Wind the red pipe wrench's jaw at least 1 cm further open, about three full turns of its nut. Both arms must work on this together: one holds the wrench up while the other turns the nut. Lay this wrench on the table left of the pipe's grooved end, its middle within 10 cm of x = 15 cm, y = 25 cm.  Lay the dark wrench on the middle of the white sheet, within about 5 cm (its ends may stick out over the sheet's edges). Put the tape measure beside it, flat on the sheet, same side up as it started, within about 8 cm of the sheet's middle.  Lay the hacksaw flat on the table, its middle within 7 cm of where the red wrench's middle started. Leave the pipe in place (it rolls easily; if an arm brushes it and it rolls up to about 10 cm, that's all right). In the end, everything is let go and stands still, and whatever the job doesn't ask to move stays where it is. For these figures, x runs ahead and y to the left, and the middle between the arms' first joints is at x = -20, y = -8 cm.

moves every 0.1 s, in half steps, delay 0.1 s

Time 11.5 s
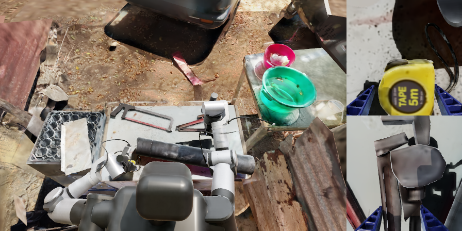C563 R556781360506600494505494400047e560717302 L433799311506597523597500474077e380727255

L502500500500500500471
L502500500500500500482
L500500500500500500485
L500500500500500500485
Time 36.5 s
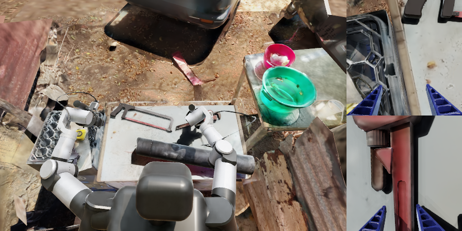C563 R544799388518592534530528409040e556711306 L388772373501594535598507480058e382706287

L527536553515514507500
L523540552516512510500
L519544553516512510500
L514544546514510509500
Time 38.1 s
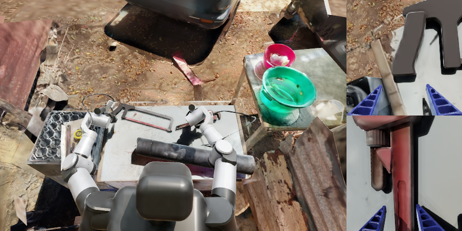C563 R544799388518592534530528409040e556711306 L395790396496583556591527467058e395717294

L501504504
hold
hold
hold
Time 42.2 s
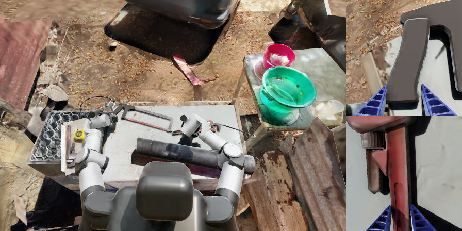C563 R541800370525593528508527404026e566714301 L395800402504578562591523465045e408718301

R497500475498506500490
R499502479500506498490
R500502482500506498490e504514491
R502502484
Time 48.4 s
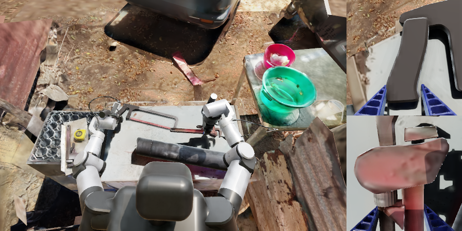C563 R551778363492600498495498400056e575703302 L407800401503579562592523467045e405722297

R501464494496508520490 L558496499
R492452490493512529490 L564496496
R493458496495508523490 L558498499
R501462494495508521490 L560498497
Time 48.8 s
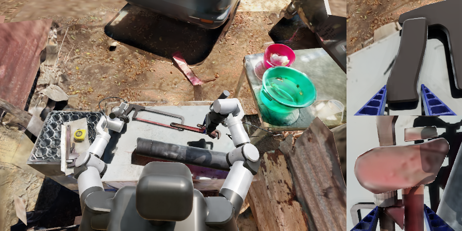C563 R551771361477597494490492401056e578701301 L418800400504579562591523465045e406724296

R492452488492510529490 L562498496
R493458494495508523490 L558498497
R497460495495510521490 L558498497
R490448490493512531490 L564496496
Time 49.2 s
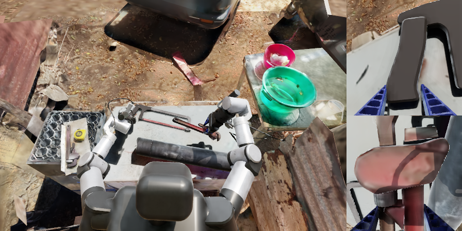C563 R549765358462592491486484402056e579700300 L427800399503579562591523467045e410726296

R493458494495508523490 L560496499
R497462493495508521490 L560496497
R490450490493510529490 L562496496
R491456494496508526490 L558496497
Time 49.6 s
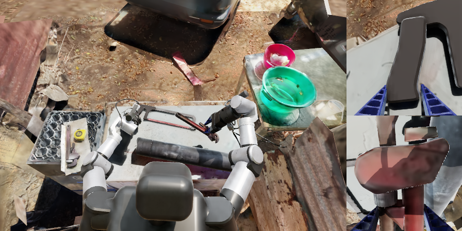C563 R547757356445583489483476404056e581699300 L438800398503579562591523467044e414728297

R498460491495508523490 L560496497
R493448486491510531490e514488493 L564496498
R494456492495508523490e514488493 L556496498
R499462494496508520490 L554496498
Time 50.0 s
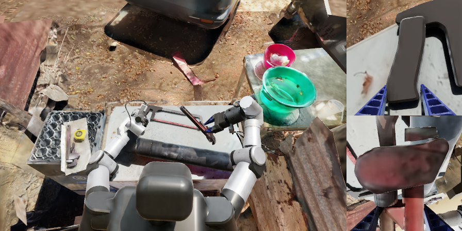C563 R547750354432572489482468407056e582698299 L450800397504579562591523465044e420729298

R492452488492510529490 L560496497
R492456490494508525490 L556496496
R496458491494510525490 L554496498e534506502
R492446488493510531490 L558496497
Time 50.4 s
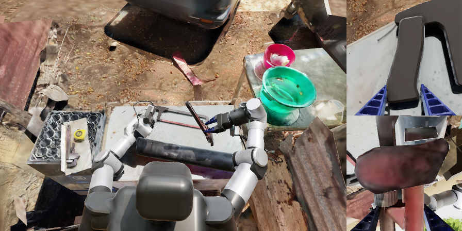C563 R546744351421560490481460410056e585699297 L459800397503579562591523466044e426729299

R494454492497506524490 L554496496
R494456490497508524490 L552496497
R493446486493510531490e534514467 L560496499
R496454491497506524490e526504477 L554496498
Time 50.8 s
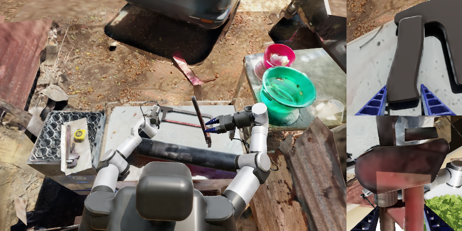C563 R544735349410542493484452414056e589702293 L470800396503579562591523466044e434729300

R498466489496506520490 L548496496
R495462487495508523490 L541496499
R494452488496508526490 L552496497
R497468495498504516490 L531496499
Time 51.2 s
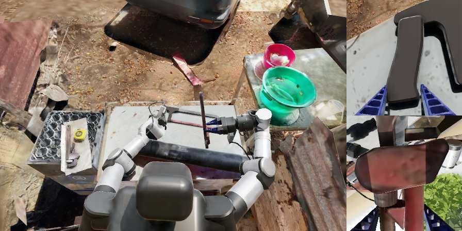C563 R544730346405530496486446417056e593705287 L480800394504579561591523466044e441727301

R497470495499502512490 L524496501e510484510
R497466495499504514490 L524498501e514482511
R497466495501504515490 L527498500
R500472498501502513490e513492489 L523498499
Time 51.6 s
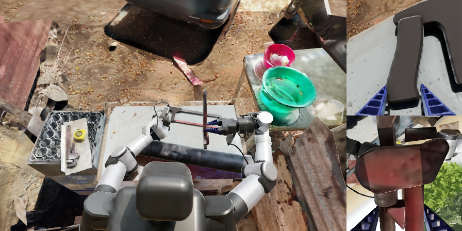C563 R543727345403523498488443419056e595707284 L484800394504579562591522466044e445725302

R500472498502502511490e512488492 L520500500
R500478498500502508490 L516500500
R497480495500502508490 L515500499
R497476497500502510490 L517500498
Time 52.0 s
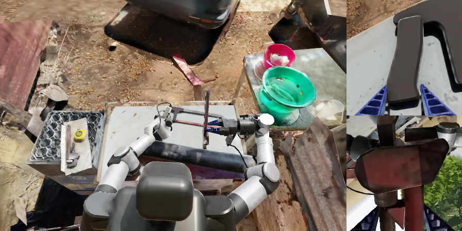C563 R543726345402519499489441420056e597707282 L487800394504578562591523466044e448724303

R498472498502502511490 L517502498e509486506
R500476500503500507490 L513502499e503490507
R500480500 L504500501
R502482502
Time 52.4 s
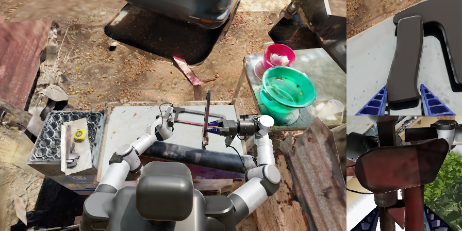C563 R543724344401516500491441420056e597707281 L489800394504578562591522466044e450722303

R500484502
R500484502
R500484502
R500486502
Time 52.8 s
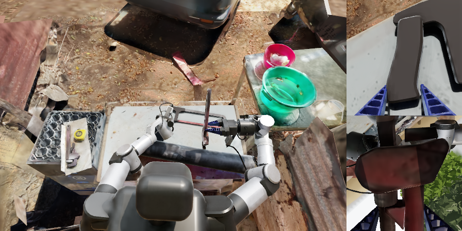C563 R543723344401516499491441420056e597707281 L489800394504578562591522466044e450722303

R500490502
R500494500
hold
hold
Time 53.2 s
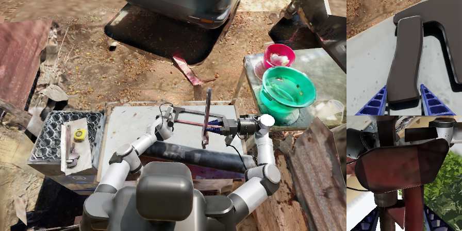C563 R543722345401515500491441419056e597707281 L489800394504578562591523466044e450722303

hold
hold
L500500498500502500514
L500500498500502500513
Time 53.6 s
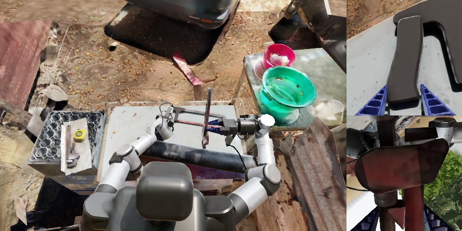C563 R543722344401515500491441419056e597707281 L489800394504578562591523465045e450722303

L500500498498500498511
hold
hold
hold
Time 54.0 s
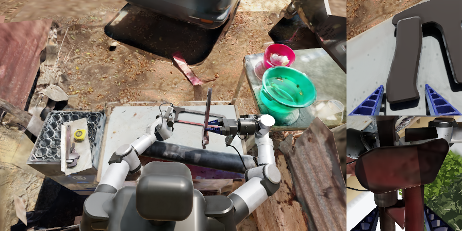C563 R543722344401515500491441419056e597707281 L489800394505578562591522465055e447723303

hold
L494478482
L489452467
L494434464
L487434475
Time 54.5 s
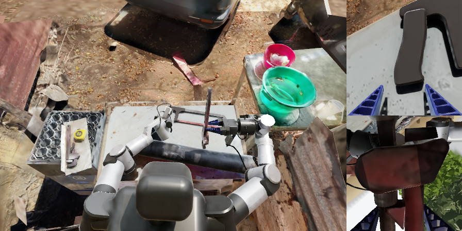C563 R543722344401515500491441419056e597707281 L486793388504579561591522465056e438724303

L468438487
L458438495
L480460498
L483456494503506495500
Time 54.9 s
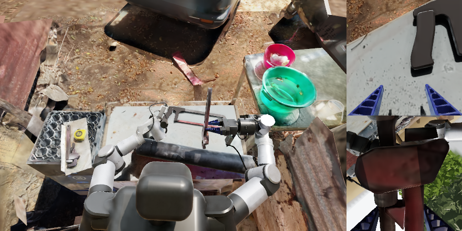C563 R543722344401515500491441419056e597707281 L479784386504579561591522465056e426724303

L474444486502508490500
L463434490503508488500
L485436482500516480500
Re504488499 L497436477500520471500
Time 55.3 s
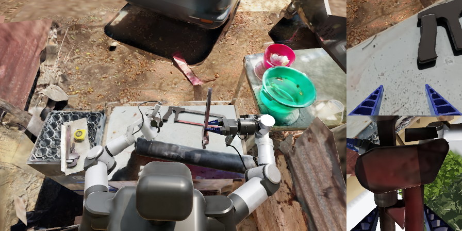C563 R543722344401515500491441419056e598707281 L474774382516579559590513458056e414722301

R475500503e510492492 L506438475501522467500
R447504500 L508442475501522469500
R431504497 L508442475501522469500
R433502495 L505442477503522470500
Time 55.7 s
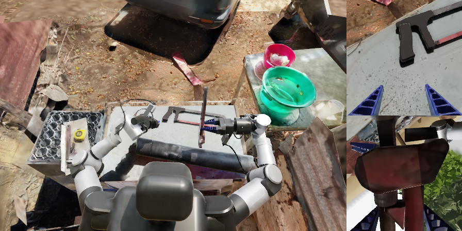C563 R535722345401515500491442419056e599706280 L476763375543573553582493443056e400720295

R435502498 L503444476501520469500
R433504495 L504444474501520469500
R433506497500500502490 L503442476501520469500
R431504497 L503444476501520469500
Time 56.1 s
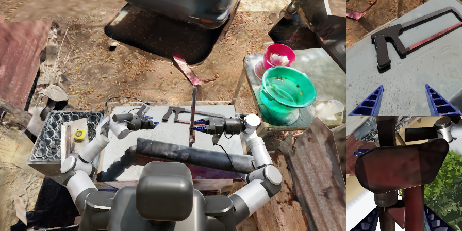C563 R522721346401514501491442419056e598708279 L477752368566561543568475431056e392720289

R431504495 L500446480501518469500
R431504495 L499448479499518469500
R431504497 L499448479499520469500
R431502497 L499448479499520469500
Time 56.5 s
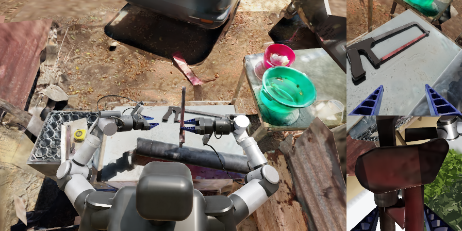C563 R509722346401514502490442419056e596711280 L478742362584545530548461421056e390721286

R431502497 L501448478498518471500
R431502497502498500490e476522515 L501448478498518471500
R429502496e474522517 L501448476499520469500
R431498499 L501450478499520469500
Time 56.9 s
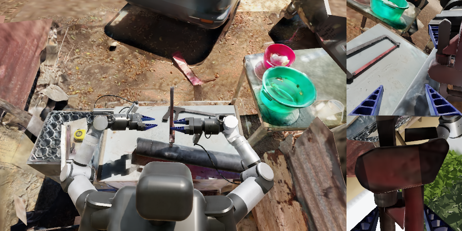C563 R496722346401514501491442419056e593713283 L479731355596525515526452416056e393724286

R457500499 L500468492500510484500
R483502494 L502468492499510485500
R497504497 L503462484499514479500
R497504497 L503466488500512482500
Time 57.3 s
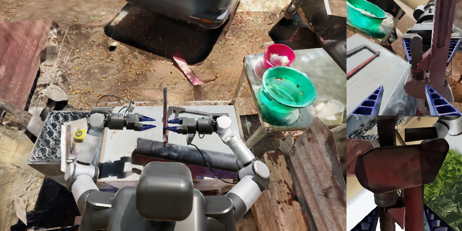C563 R491721347401514501491443419056e591715284 L480725351599511504509448415056e396726287

R497504497 L510476494501506488500
R497504497 L517480498500504492500
L517484496501504494500
L513486497501504494500
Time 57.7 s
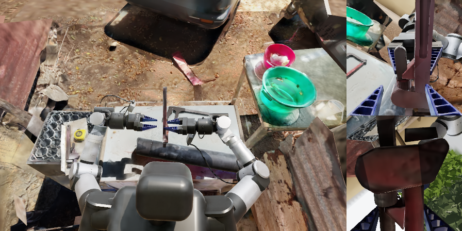C563 R491722346401514501491442419056e591715284 L482721350600504500502447415056e399728288

L513490497501504494500
L513490499
L513490499501502496500
L513490499501504496500
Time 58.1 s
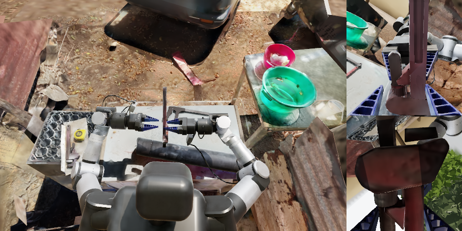C563 R491722346401514501491442419056e591715284 L484720349600501498499447415056e401728289

L510492500
L506494501
L503496503
L502496502
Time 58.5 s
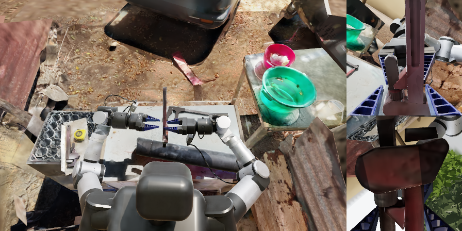C563 R491722346401514501491442419056e591715284 L485719348600500496497447415056e402728290

L502496502
L502498502
L502498502
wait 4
L516500500500500500516
L529498500500500500516
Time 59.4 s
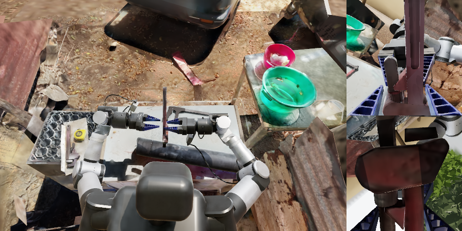C563 R491722346401514501491442419056e591715284 L486719349600500497497447415062e402728290

L532496495502502500510
L517496498
L515498497
L515500499
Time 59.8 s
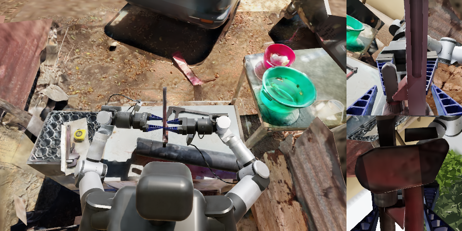C563 R491722346401514501491442419056e591715284 L490718349600500497497448415072e404729291

L517500498
L515498497
L513498497
L513498497
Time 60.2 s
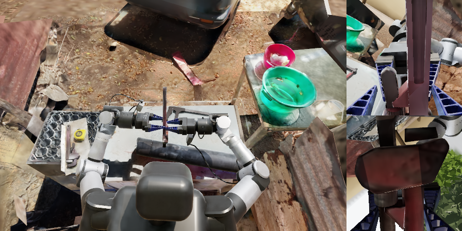C563 R491722346401514501491442419056e591715284 L493718348600500496497448415072e405729291

L513498499
L509498498
L502500498
L500500498
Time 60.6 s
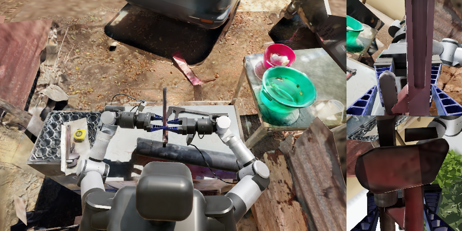C563 R491722346401514501491442419056e591715284 L495718348600500496497448415072e406729292

hold
L500500498500500498468
L500500498500500498468
L500500498500500500479
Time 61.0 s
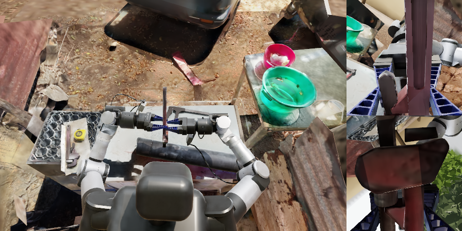C563 R491722346401514501491442419056e591715284 L495718348600500496497448415056e406730292

L500498500500500500485
L500498500500500500485
L500500500500500500485
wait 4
R500500502500500500523
R500500502500500500523
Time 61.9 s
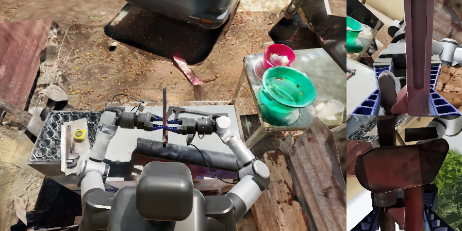C563 R491721346401513501491442419060e591715284 L495719348600500496497448415056e406730292

R500504500500500498517
R502510500 L500494500
R502510498 L500494500
R502508500 L500494500
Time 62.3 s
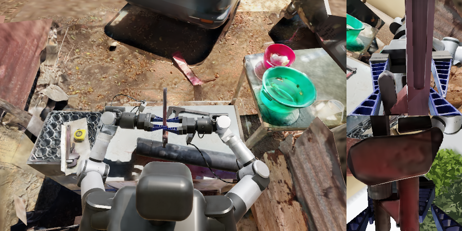C563 R490721346401513501492443418077e590715285 L495719348600500496497447415056e406730291

R502508500 L500494500
R500518490497494505500 L500494500
R498528481493488511500 L500494500
R468522489494492509500
R441512499
R435504498
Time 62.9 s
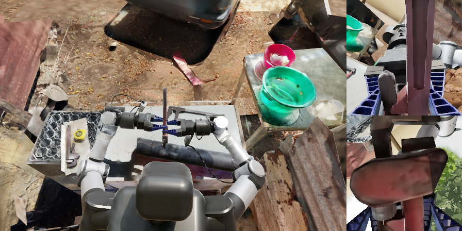C563 R485725345400509496498440420077e586719286 L495719348600500496497447415056e406730292

R450498493
R463496492
R484488482
R497484475
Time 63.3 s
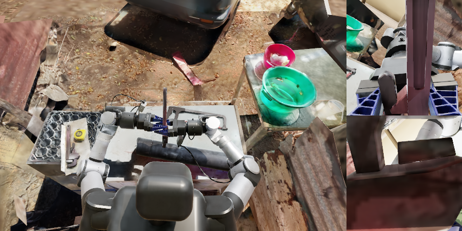C563 R477724343400508495499441420077e584720287 L495719348600500496497448415056e406730292

R518492484
R527496488 L499504504
R535496491502498498500 L499506506
R534496493 L499506506
